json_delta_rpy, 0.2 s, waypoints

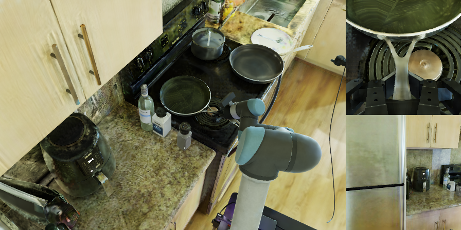R 596 -404 101, 65 3 -76, 4 -100 -1, 8. Camera 119 386 1273, 43 -43 -79, -71 -70 0

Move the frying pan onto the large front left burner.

{"arm": {"position": {"x": 1.0, "y": 0.1, "z": 1.9}, "rotation": {"roll": -0.2, "pitch": -0.2, "yaw": 0.4}, "grip": 0.01}}
